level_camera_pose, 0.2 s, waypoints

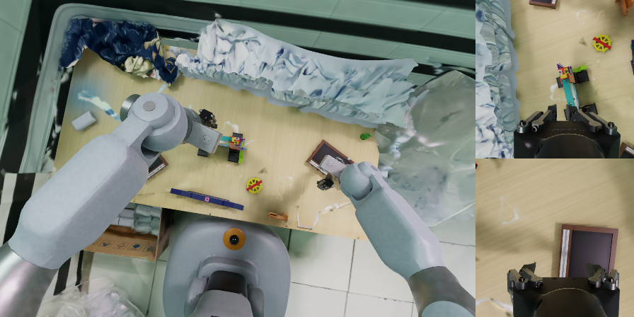R 321 926 5, 3 100 7, 54 -7 84, 83. L -75 688 125, 21 97 13, -42 21 -89, 17. Camera 987, -1 100 6, 100 1 0
R580732251503600507554493584083 L481672281521597513458521411017

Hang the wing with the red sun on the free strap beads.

R586731250505600507560492579084
